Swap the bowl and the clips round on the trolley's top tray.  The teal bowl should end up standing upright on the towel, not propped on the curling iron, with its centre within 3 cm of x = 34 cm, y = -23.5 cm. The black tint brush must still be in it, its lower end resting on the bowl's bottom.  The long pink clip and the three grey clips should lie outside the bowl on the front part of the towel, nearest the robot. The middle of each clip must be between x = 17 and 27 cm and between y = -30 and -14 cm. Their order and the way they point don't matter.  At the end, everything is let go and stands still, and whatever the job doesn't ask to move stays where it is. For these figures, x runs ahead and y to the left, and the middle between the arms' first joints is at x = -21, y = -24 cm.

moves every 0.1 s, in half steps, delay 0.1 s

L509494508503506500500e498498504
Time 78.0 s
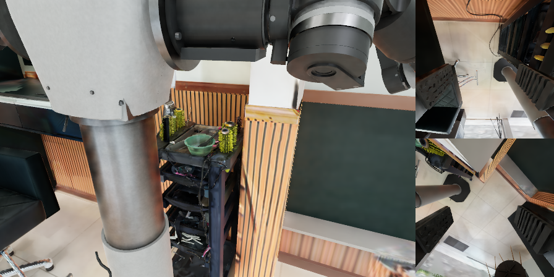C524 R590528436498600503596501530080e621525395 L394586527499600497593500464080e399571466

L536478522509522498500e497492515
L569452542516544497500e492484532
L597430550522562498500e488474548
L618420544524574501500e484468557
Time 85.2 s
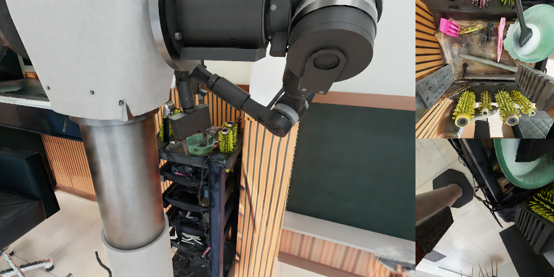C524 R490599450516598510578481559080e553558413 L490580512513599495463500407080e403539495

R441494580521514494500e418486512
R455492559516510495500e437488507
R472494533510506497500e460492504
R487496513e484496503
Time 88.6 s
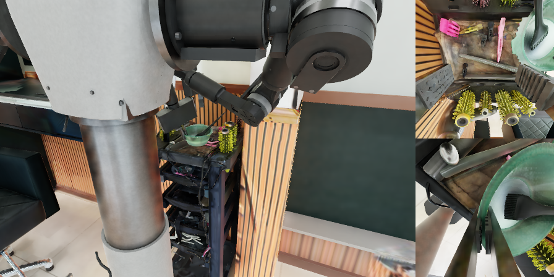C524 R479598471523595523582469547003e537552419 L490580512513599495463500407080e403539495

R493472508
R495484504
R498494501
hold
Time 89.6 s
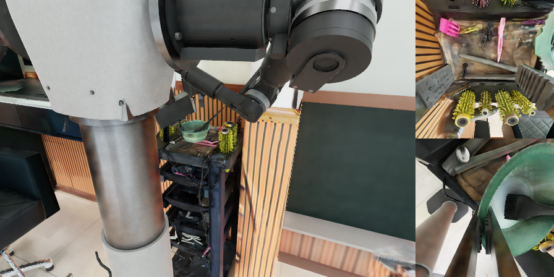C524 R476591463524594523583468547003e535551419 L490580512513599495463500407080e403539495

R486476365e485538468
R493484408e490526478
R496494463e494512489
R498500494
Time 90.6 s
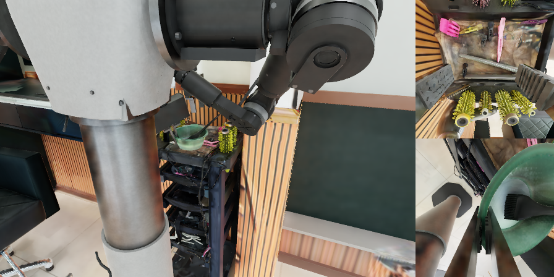C524 R476588438522595523584469545003e536558413 L490580512513599495463500407080e403539495

R612536438499526498497e602526480
R609530438499524498497e596520476
R576520457500514497497e567512482
R535510482e529504492
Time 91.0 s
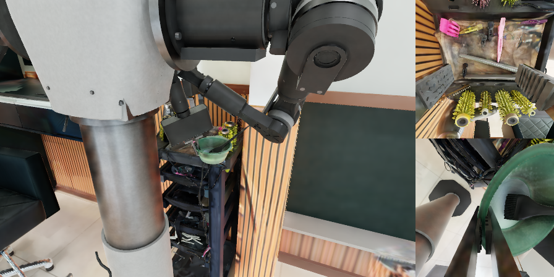C524 R495593427526595518590469530003e552562410 L490580512513599495463500407080e403539495

R507502497
hold
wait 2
L509548472498502501500e502524486
L525636416500504503500e502570455
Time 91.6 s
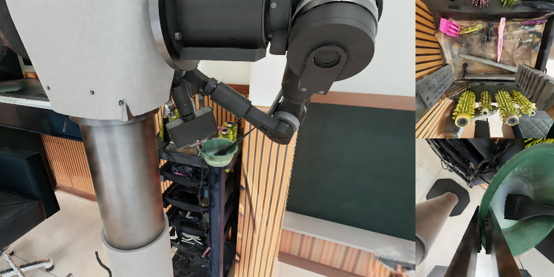C524 R498594425527595518590469529003e555563409 L491582511513599495463501407080e403541494

L526656395501504504500e503582443
L509588431e502546465
L501522479
hold
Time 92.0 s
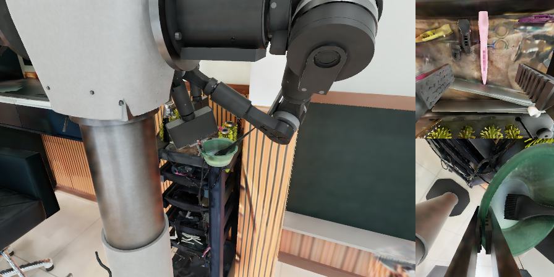C524 R498594425527595518590469529003e555563409 L494603497511599495461500408080e404551487

hold
hold
L502512499500500500460
L503524500500500500460
L502530499500500500462
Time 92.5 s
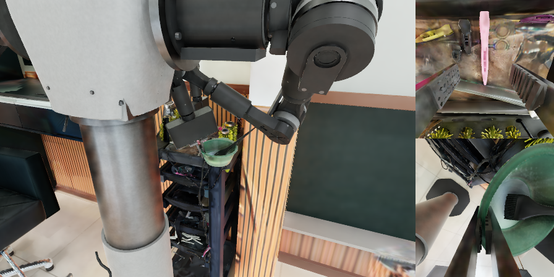C524 R498594425527595518590469529003e555563409 L495604497512599496461500408055e404552486

L503530497500500500480e509530470
L503530497498500501491e511532466
L505530491
L503528495
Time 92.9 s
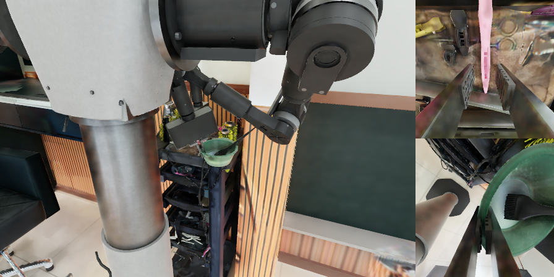C524 R498594425527595518590469529003e555563409 L495611497511599496461500408027e405556482

L503526497
L502518499e503516482
L502514499e505516481
L503516495
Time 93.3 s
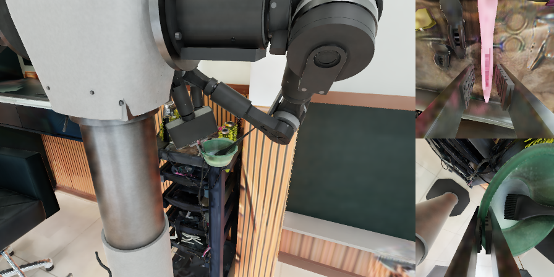C524 R498594425527595518590469529003e555563409 L496615497511599496461500408026e406558479

L500510497500498500474
L499502498500498500474
L499500498500500500488
L500500500500500500489
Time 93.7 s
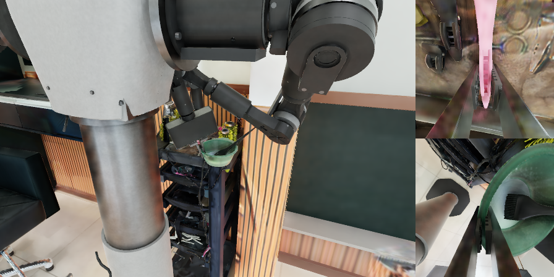C524 R498594425527595518590469529003e555563409 L496617496511599496462500408012e406559478

L502500499500500500489
L500488500
L497476503
L498472501
L498472501
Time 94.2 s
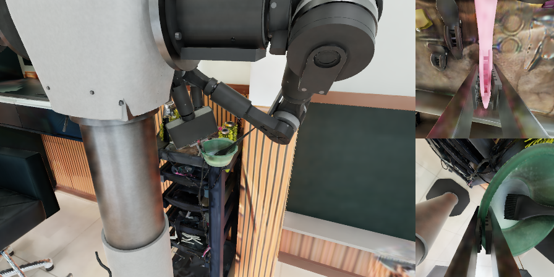C524 R498594425527595518590469529003e555563409 L496614496511599495461500408012e406558479

L497470503
L498474504
L500486503
L501496502
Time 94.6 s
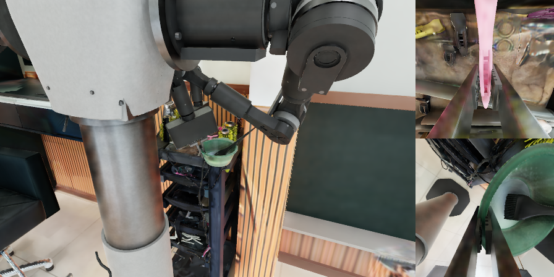C524 R498594425527595518590469529003e555563409 L495609496511599495461500408012e406557480

hold
hold
L496500488e490506500
L479504458502498499490e470520501
L456512417e449536500
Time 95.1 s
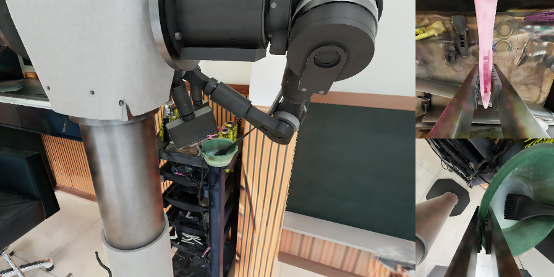C524 R498594425527595518590469529003e555563409 L495608494512599496463501407012e404558480

L438520388e436544497
L434520386e439538495
L449516418e458526495
L477510465e480512498
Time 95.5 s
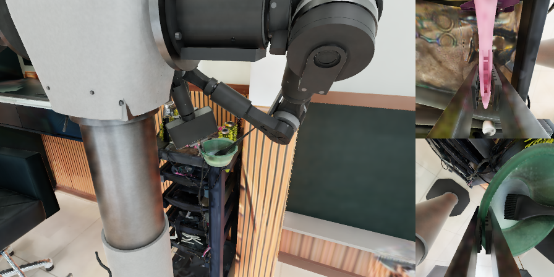C524 R498594425527595518590469529003e555563409 L484610474512599496463501407012e394565480

L494504492
hold
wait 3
L502512499498500501490
L503522500
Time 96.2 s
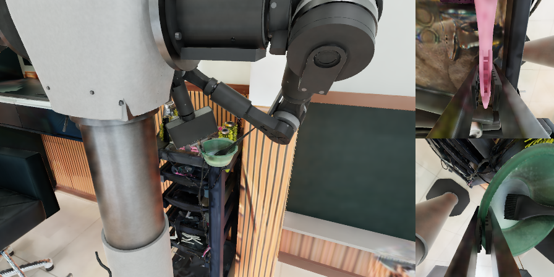C524 R498594425527595518590469529003e555563409 L482612471512599496462501407012e392567479

L500524500498502501490e504532461
L499518498e507538448
L501516489
L502508496497498500514
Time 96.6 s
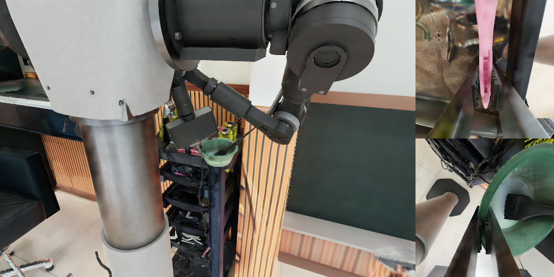C524 R498594425527595518590469529003e555563409 L482616471511599495462500408012e392571473

L500502500500500500507e502510486
Le503508488
L502500496
hold
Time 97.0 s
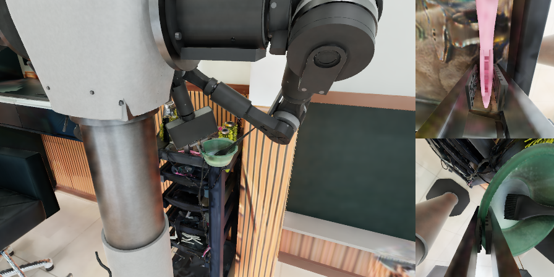C524 R498594425527595518590469529003e555563409 L482616471511599495462500408019e393573471

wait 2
L498488501
L497476500
L498472501e514512473
L500478500e515516465
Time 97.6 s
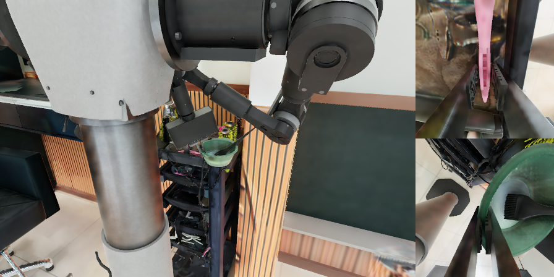C524 R498594425527595518590469529003e555563409 L481614472510599496461500408018e393572471

L504480492496498498507
L499474498499500498507
L498474501
L501486502e508502488
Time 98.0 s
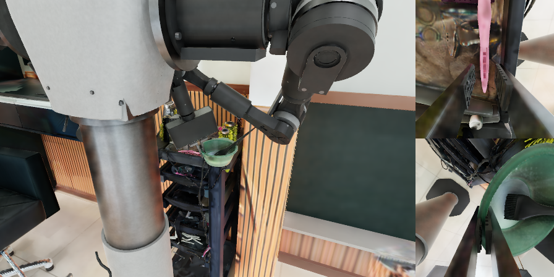C524 R498594425527595518590469529003e555563409 L481609471511599495462499408025e396574467

Le507506487
L502500496
hold
L505502506498502501500e502494506
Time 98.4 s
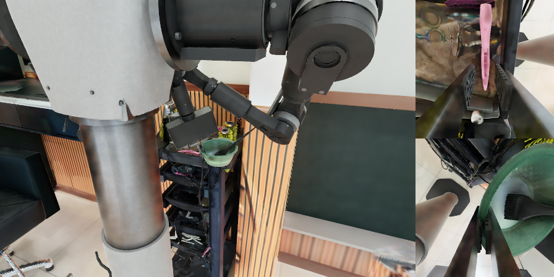C524 R498594425527595518590469529003e555563409 L481608471511599495462500408025e397574467

L522510524498508501500e509480524
L542514549497514500500e515460544
L552514574497518497500e520440563
L556508596495518494500e522426572
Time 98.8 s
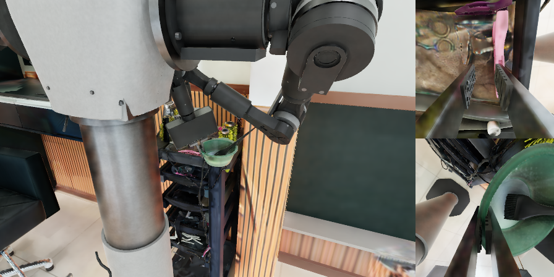C524 R498594425527595518590469529003e555563409 L487610477512599491454497411025e399568472

L553500611497514493500e522416572
L550490619497506490500e521412568
L539482612498504488500e517420556
L526478597501500492500e513434541
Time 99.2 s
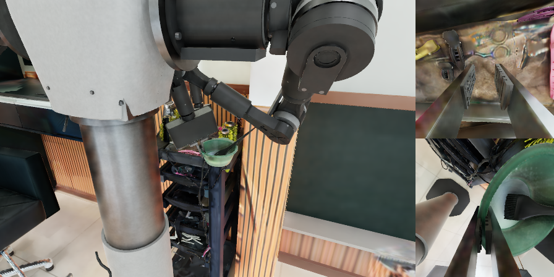C524 R498594425527595518590469529003e555563409 L499611498518597485445498417025e403553486

L517482563501498494500e509458524
L507490528e503482510
L502496506
hold
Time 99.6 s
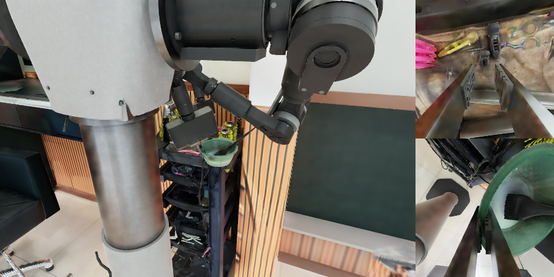C524 R498594425527595518590469529003e555563409 L502608509522597486446500416025e405544491

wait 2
L502512499
L505524496
L505528493500498500500
L505526493e505526478
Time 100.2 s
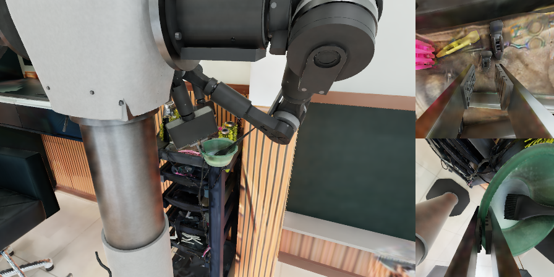C524 R498594425527595518590469529003e555563409 L502610509522596486446500416025e406545490

L503524495e507526477
L505518491
L503512495
L503512497
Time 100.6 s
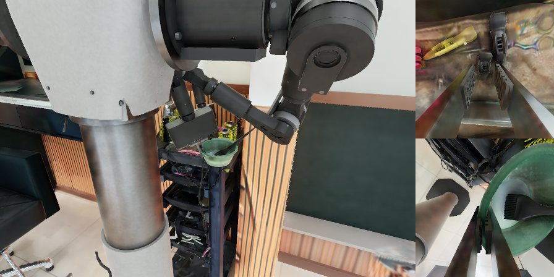C524 R498594425527595518590469529003e555563409 L503615508522597486446500416025e407548487

L502508499502498499474
L500504500500498500474
L499502498500500500486
L500500500500500500486
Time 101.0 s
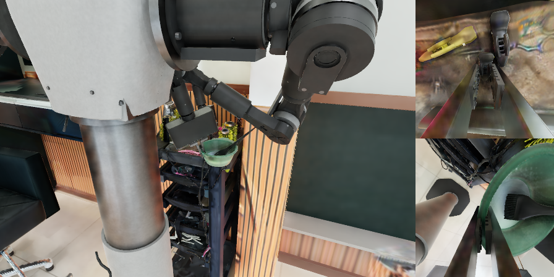C524 R498594425527595518590469529003e555563409 L503616508522597486447500415015e407549486

L500500500500500500486
L498488501
L495478504
L494472505
L494470505
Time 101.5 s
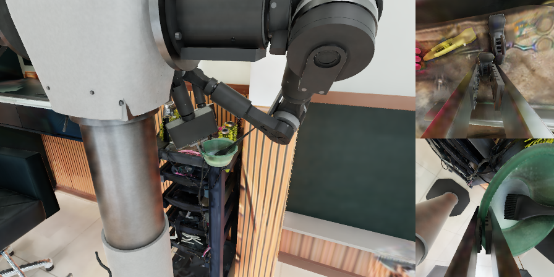C524 R498594425527595518590469529003e555563409 L503614508522597486447500416015e407548487

L494470505
L497476505
L498488504
L498496501
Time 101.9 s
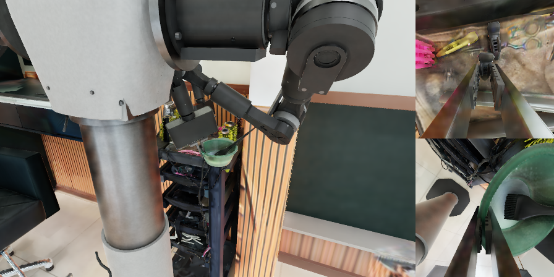C524 R498594425527595518590469529003e555563409 L502609509522597486446500416015e405547488

hold
hold
hold
L496500495e496504498
L486504483501496502490e482518497
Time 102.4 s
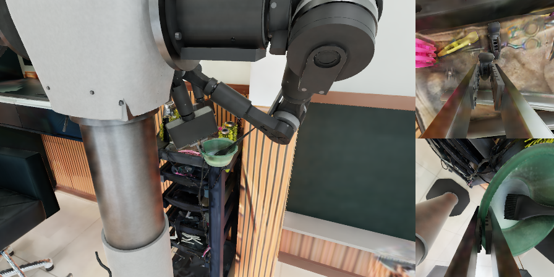C524 R498594425527595518590469529003e555563409 L501608509522597487447501415015e404548488

L471512464501492502490e464538493
L456516445501490502490e446554490
L442518431501488502490e435562486
L436516420500488500490e428564481
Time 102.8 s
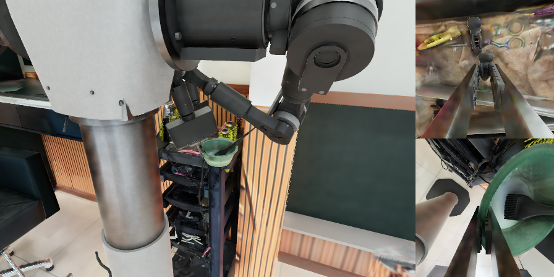C524 R498594425527595518590469529003e555563409 L495609500523597489453501412015e397555487

L432514416499490498490e428558478
L438508419497490500490e436550477
L447506435497492500490e448538480
L466502458e466524486
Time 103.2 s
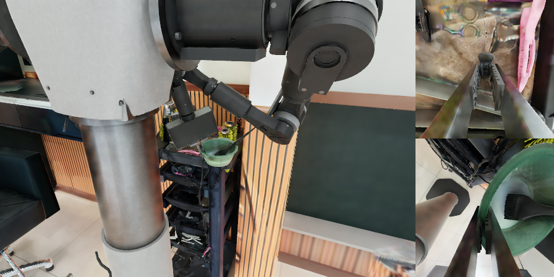C524 R498594425527595518590469529003e555563409 L483610484524597491461501408015e385566483

L486502483e485510494
L497502497
hold
hold
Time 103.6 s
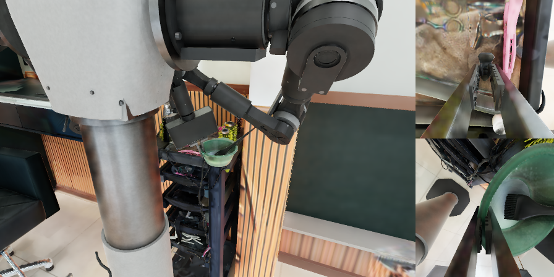C524 R498594425527595518590469529003e555563409 L480611481524597490462500408015e381569481

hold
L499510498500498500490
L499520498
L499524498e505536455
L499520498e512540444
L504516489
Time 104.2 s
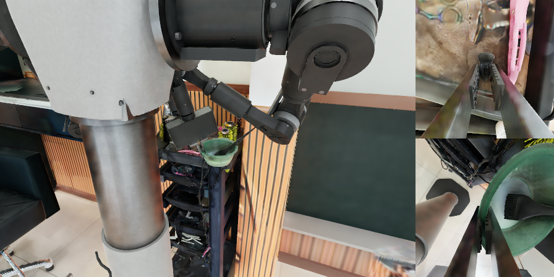C524 R498594425527595518590469529003e555563409 L479614481524597492462501407015e381572478

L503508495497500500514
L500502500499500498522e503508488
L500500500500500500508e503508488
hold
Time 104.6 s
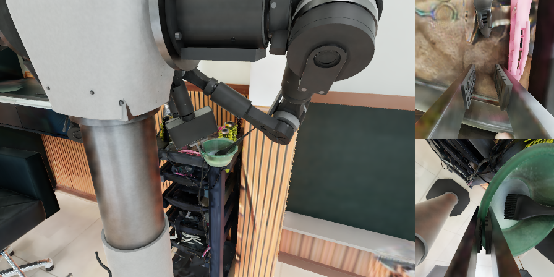C524 R498594425527595518590469529003e555563409 L479616481524597490463500407023e382575473

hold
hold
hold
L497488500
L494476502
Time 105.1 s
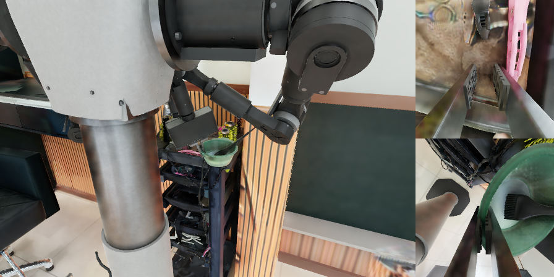C524 R498594425527595518590469529003e555563409 L479616480524597490462500407021e383575472

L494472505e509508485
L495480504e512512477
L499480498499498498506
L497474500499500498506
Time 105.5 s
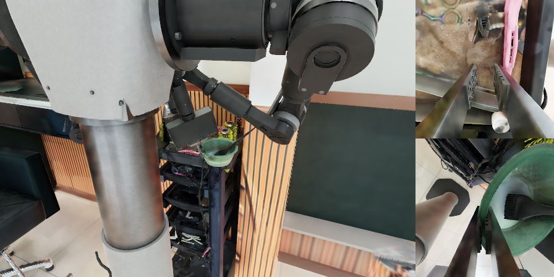C524 R498594425527595518590469529003e555563409 L478611481524597490463500407023e384576471

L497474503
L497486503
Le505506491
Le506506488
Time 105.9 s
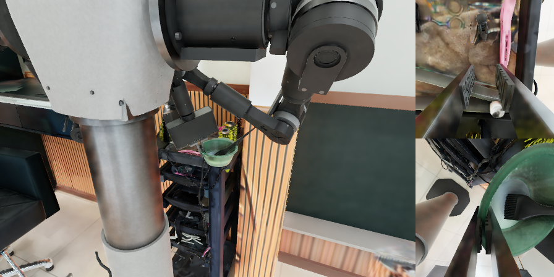C524 R498594425527595518590469529003e555563409 L477607482524597490462500407027e385575471

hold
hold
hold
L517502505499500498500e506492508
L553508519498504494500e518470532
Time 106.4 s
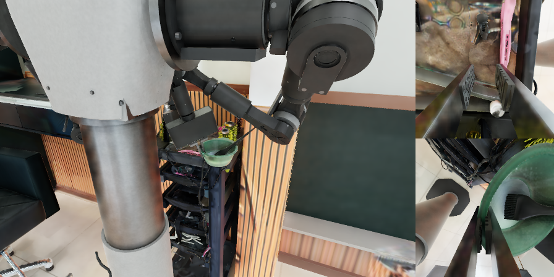C524 R498594425527595518590469529003e555563409 L478607481525596490463500407027e386575471

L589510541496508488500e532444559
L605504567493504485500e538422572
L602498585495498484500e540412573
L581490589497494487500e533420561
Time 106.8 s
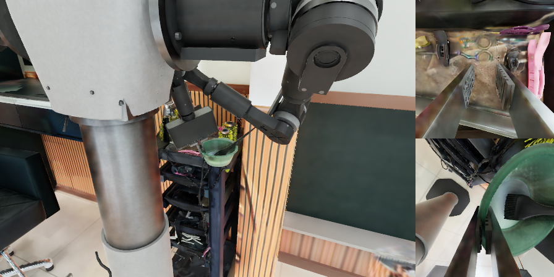C524 R498594425527595518590469529003e555563409 L497609490534592483460499409027e391565481

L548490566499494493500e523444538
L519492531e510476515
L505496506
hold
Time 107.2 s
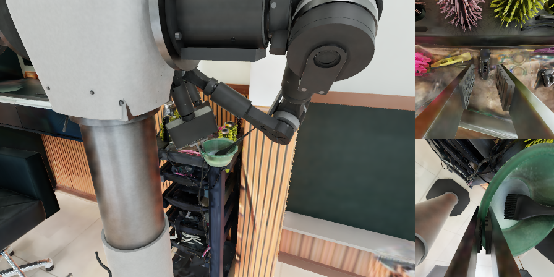C524 R498594425527595518590469529003e555563409 L506608501540590484462500407027e395555489

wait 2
L503512497501500502500
L507522497
L511526494503500503500
L511526494e525518470
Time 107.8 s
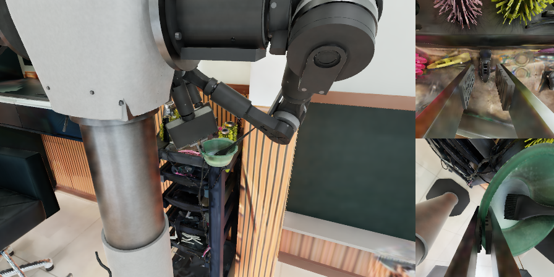C524 R498594425527595518590469529003e555563409 L507610501539591485462501407027e397555487

L509522492501500504500e525520467
L508514488
L506510495
L506512498
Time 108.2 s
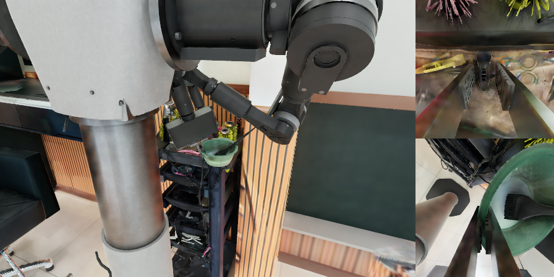C524 R498594425527595518590469529003e555563409 L508614499536592486462500407027e400557483

L503508497500500500473
L502502499500500500473
L500500500500500500484
L500500500500500500484
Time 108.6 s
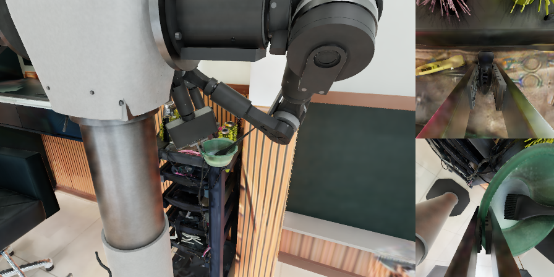C524 R498594425527595518590469529003e555563409 L509616499536592486462500407017e401557483

L500500500500500500484
L496490501
L490478503
L491472505e496504498
L489474506e496504498
L494474502
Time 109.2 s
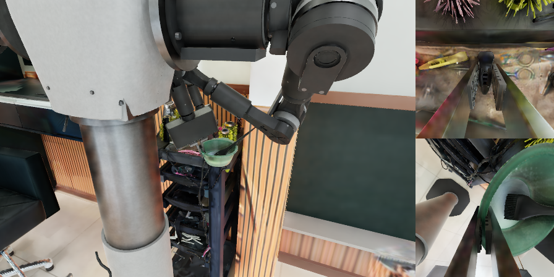C524 R498594425527595518590469529003e555563409 L507612500536592486462500407017e400557483

L493476503
L495488504
L498496501
hold
